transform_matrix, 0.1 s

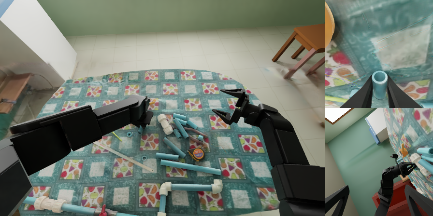R 532 -193 165, 47 88 -7, -49 19 -85, 88. L 492 136 16, -16 5 -99, -26 -97 -1, 21. Base. Camera 219 21 654, 50 2 -86, 0 -100 -3
right matrix: 0.735 -0.485 0.474 0.532 -0.437 0.195 0.878 -0.193 -0.518 -0.853 -0.069 0.165; gripper: 0.088
left matrix: 0.951 -0.261 -0.164 0.492 -0.256 -0.965 0.050 0.136 -0.171 -0.005 -0.985 0.016; gripper: 0.021
base: 0.000 0.000 0.000

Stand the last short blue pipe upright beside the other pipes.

right matrix: 0.736 -0.484 0.473 0.532 -0.438 0.193 0.878 -0.193 -0.517 -0.853 -0.070 0.164
left matrix: 0.949 -0.266 -0.171 0.489 -0.262 -0.964 0.048 0.131 -0.178 0.000 -0.984 0.021; gripper: 0.000
